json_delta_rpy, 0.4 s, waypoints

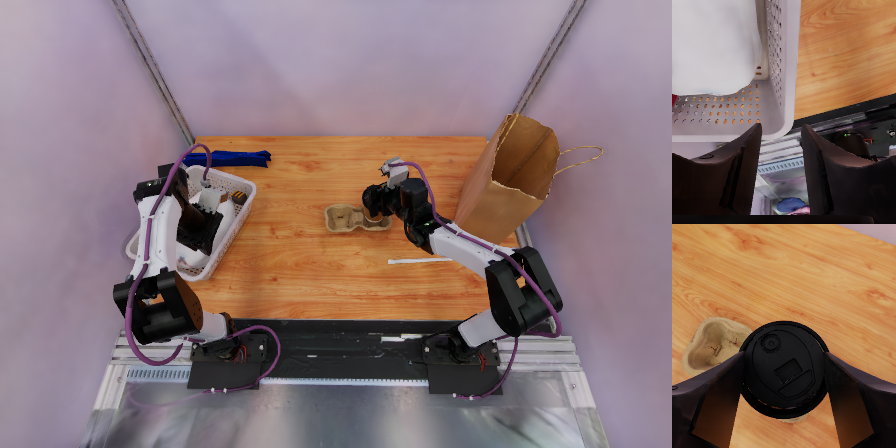R 398 -97 161, 83 44 -35, 47 -88 0, 72. L 222 372 163, 15 -6 -99, -35 -94 1, 36. Camera -172 12 954, 51 1 -86, 1 -100 -1

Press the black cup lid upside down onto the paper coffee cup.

{"right": {"position": {"x": -2.8, "y": 0.6, "z": -40.6}, "rotation": {"roll": 0.0, "pitch": -0.6, "yaw": 0.5}, "grip": 0.75}, "left": {"position": {"x": -0.2, "y": 0.1, "z": -0.1}, "grip": 0.43}}
